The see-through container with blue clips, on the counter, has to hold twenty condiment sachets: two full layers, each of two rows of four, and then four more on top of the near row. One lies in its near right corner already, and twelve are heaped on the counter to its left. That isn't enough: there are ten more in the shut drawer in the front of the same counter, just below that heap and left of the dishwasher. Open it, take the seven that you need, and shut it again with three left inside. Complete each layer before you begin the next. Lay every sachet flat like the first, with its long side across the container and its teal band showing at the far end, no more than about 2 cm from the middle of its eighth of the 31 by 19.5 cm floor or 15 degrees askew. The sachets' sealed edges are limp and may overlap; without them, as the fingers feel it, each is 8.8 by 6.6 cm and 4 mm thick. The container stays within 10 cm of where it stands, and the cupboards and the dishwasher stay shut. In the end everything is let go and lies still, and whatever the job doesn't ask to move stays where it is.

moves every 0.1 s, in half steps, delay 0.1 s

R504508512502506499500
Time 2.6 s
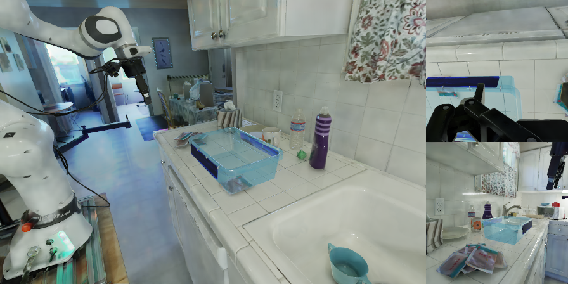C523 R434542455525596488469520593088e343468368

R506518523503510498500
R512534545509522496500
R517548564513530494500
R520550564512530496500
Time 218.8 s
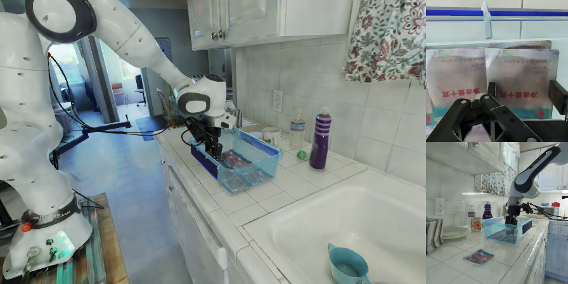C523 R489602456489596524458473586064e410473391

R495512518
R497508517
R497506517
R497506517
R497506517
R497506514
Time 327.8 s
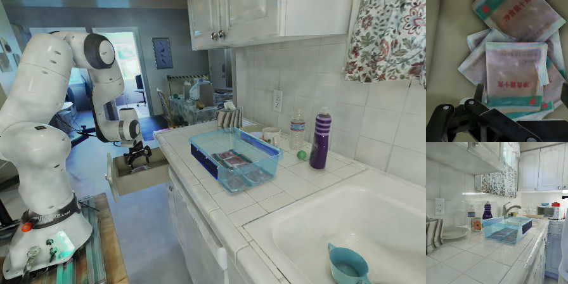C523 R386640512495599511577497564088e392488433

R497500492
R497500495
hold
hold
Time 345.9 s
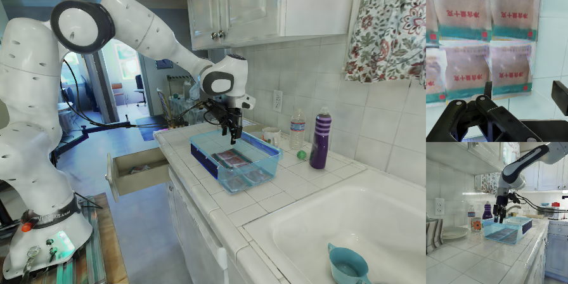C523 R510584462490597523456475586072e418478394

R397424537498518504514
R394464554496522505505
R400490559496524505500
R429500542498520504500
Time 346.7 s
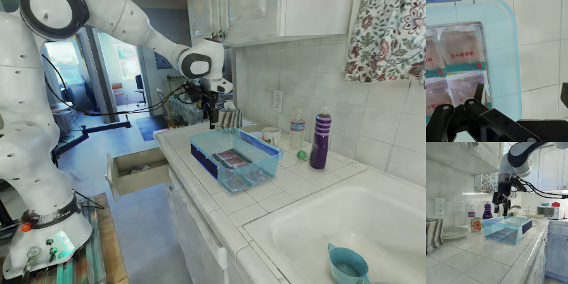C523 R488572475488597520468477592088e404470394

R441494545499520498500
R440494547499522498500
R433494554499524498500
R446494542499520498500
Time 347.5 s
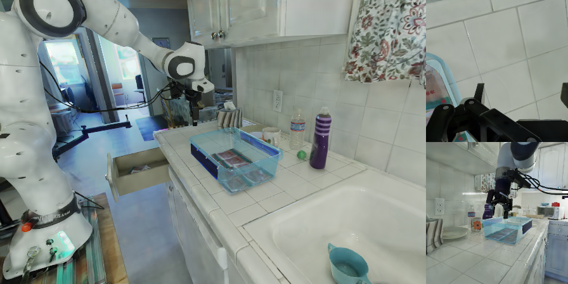C523 R469573491487597520483478596088e399469397

R442504528497520495500
R437506524497522495500
R427510528495522496500
R442506521497518495500
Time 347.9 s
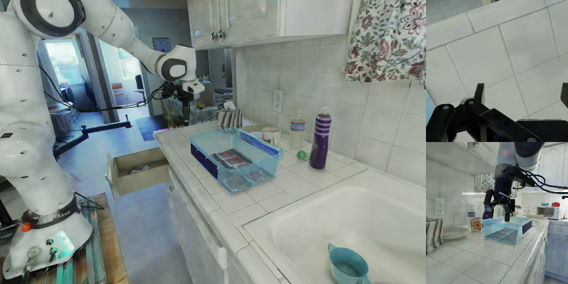C523 R459574498487597519491480597088e396468398

R438510516497518495500
R435514511497520495500
R423518512495524496500
R439512506497520495500
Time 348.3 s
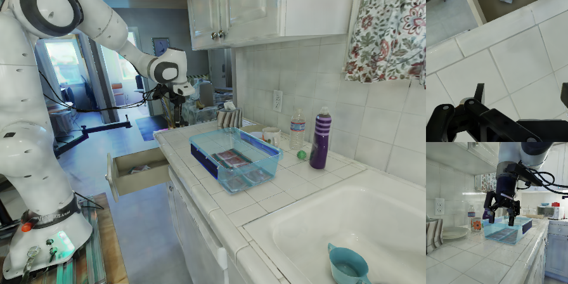C523 R449577502487597518498482598088e394468399

R436514503497520495500
R433516498497520495500
R424522496497522495500
R439516496498518494500
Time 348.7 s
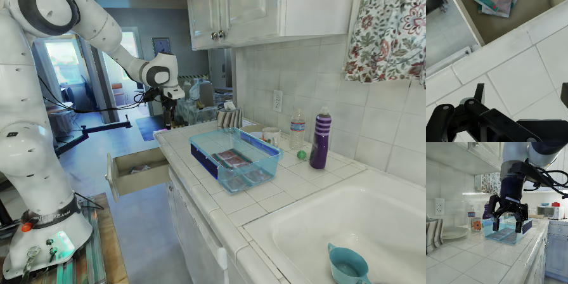C523 R438581504487598517506484599088e391467399

R437518493498520494500
R434520492498522494500
R424524492498522497500
R438516492499518496500
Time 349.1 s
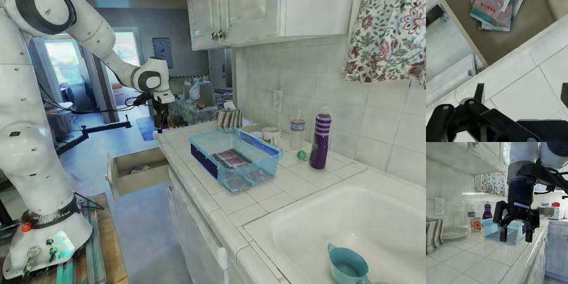C523 R427585504487598516513486598088e388467399

R437516493499518496500
R432518493499522496500
R422522496499524496500
R438516494499520496500
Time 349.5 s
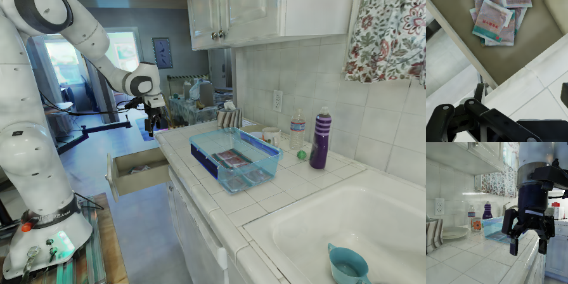C523 R416589505487598515520488597088e385466399

R439522496499518496500
R441526495499520496500
R433534498499522496500
R447528498499518496500
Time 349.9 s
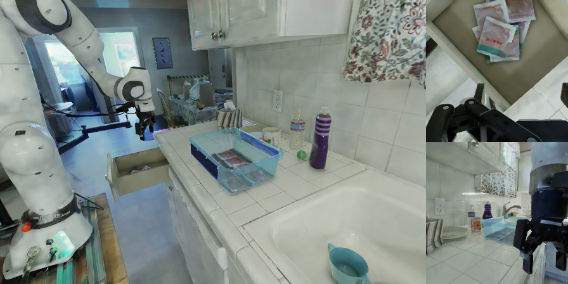C523 R405594504488598514527490596088e384466400

R455544505499518496500
R464560508499520498500
R463578513499522498500
R472566512500518500500
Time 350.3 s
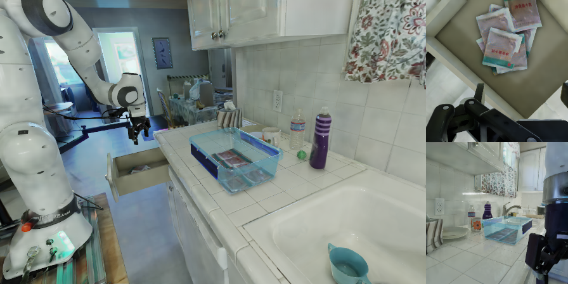C523 R397600504490599513534491594088e384467402

R479572515500518500500
R488578518500520500500
R492590520500522500500
R494572519500518500500
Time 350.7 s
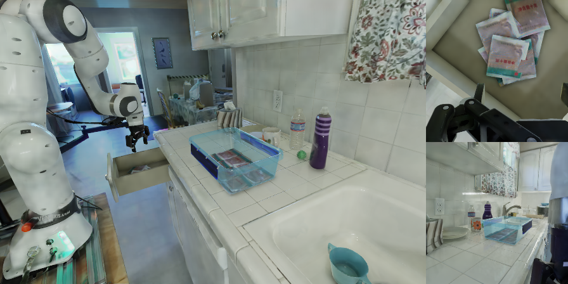C523 R394611505490599512541493591088e388471409

R493576522500518500500
R494580526500520500500
R493588529500522500500
R494572526500518500500
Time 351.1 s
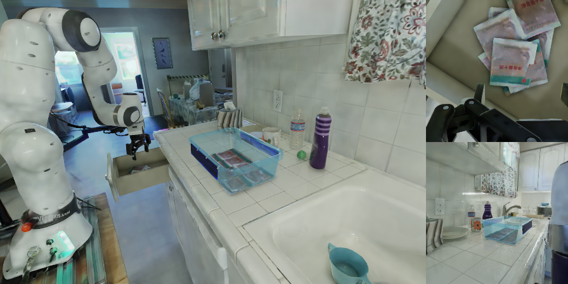C523 R392622505490599511548495587088e392476417

R499576523502514499500
R503576522502510499500
R505578518503508498500
R504574517503506498500
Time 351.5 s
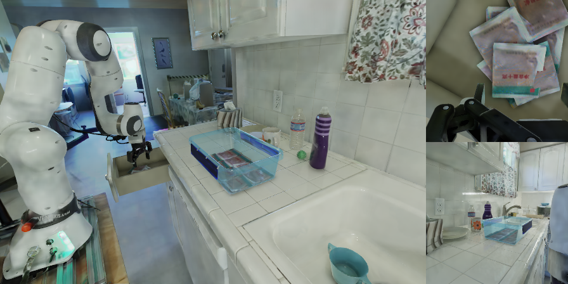C523 R391634506490599511553496585088e395482425

R504552517
R504542517
R504534519
R505530518502504496500
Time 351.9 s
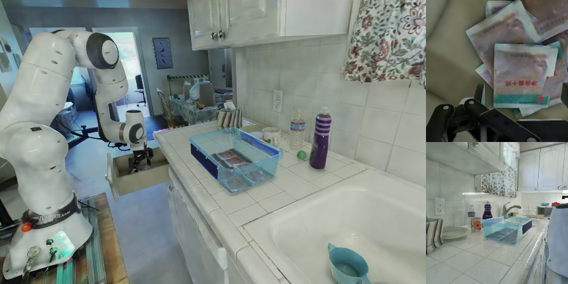C523 R391642506489599511553497585088e397488431

R504530517
R504526517502504496500
R504526517502504496500
R504524517504504495500
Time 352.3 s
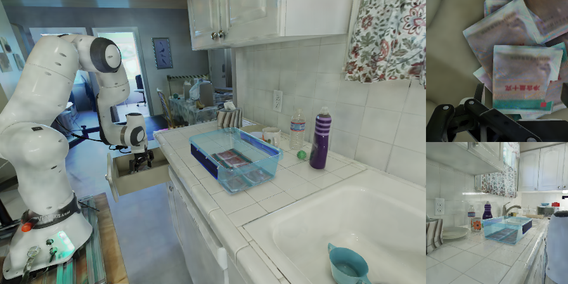C523 R391646507489599510553497585088e397491434

R506524515504504495500
R505520514504504495500
R504514512
R505508511
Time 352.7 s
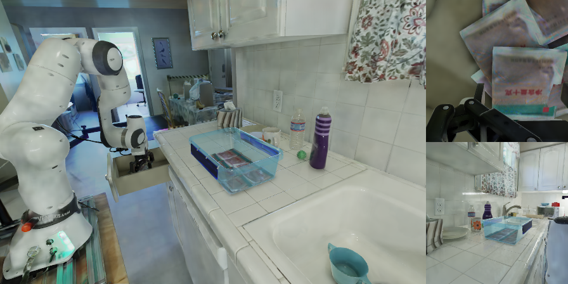C523 R390649507489599511553497585088e397493435

R506502513
R506500513
R506500513
R503502508
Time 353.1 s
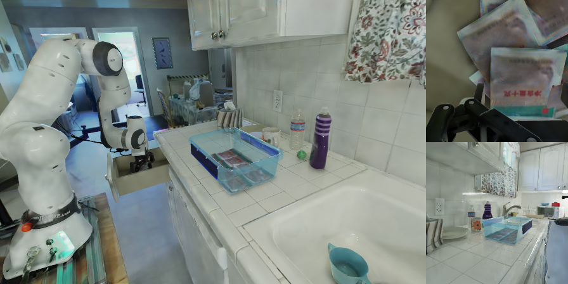C523 R391649508490599511554496584088e397493436

R501502504
hold
hold
hold
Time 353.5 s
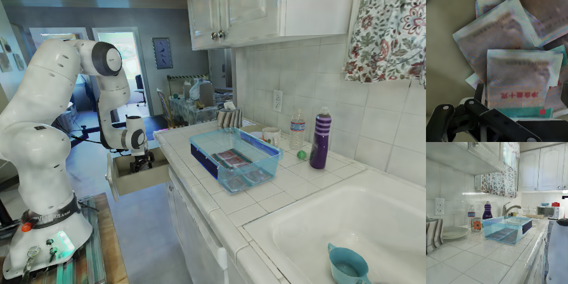C523 R391649509492599512555494584088e395494437

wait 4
R502504499501498502500
R503508501502498503500
R503508501
R503506501
R501504502501498504468
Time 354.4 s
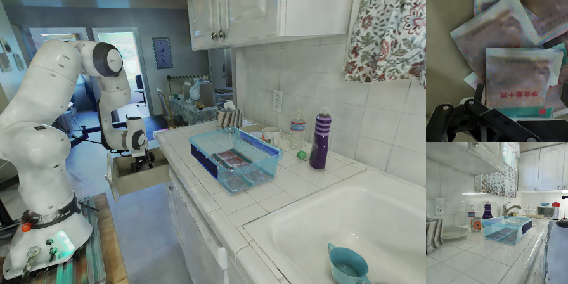C523 R391650508492599513555494583088e396494437

R498500501502498503468
R498500501501498502470
R497500499501498502480
R497500499500498500490
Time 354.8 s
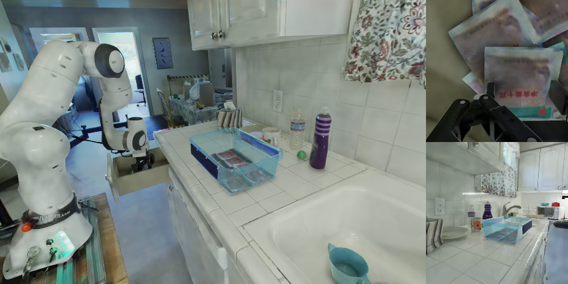C523 R392651509490599513555494583065e397495437

R497500499500498500491
R499500498500500500491
R499500498500500500491
hold
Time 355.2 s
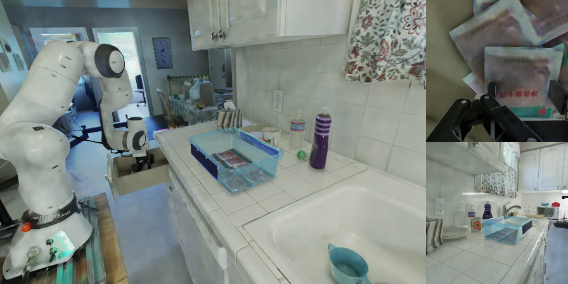C523 R391651509490599514554494584064e398495437

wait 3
R499486498
R499472498
R500432500
R503394498
R512360489496498498490
R520340476493496497490
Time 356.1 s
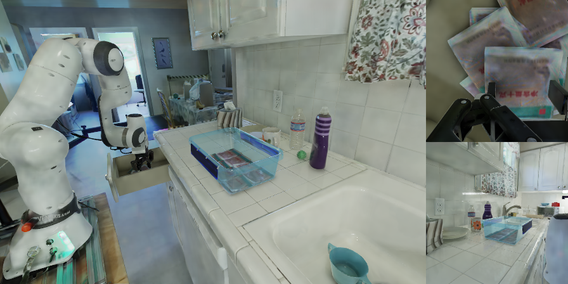C523 R391644512489598515554493584064e398491433

R531334464491490494490
R537338455490486492490
R544344450489482491490
R545350449490480492490
